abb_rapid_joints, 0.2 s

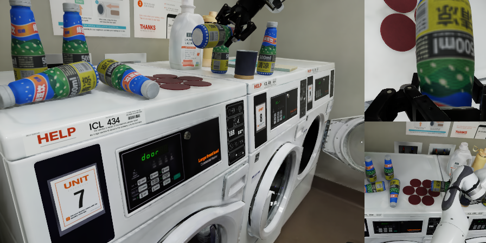R joints -29 24 -9 -64 39 97 53, 671 -299 137, 47 37 -80, 88 -14 45, 62. Camera 202 432 145, 61 -72 -33, -75 -66 5
MoveAbsJ [-29.4,24.4,-8.7,-63.7,38.8,97.1,52.5], vmax, fine, tool0;
g_MoveTo 62.1;

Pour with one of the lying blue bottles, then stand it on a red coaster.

MoveAbsJ [-32.8,27.9,-8.4,-58.8,41.9,95.9,49.0], vmax, fine, tool0;
g_MoveTo 21.9;
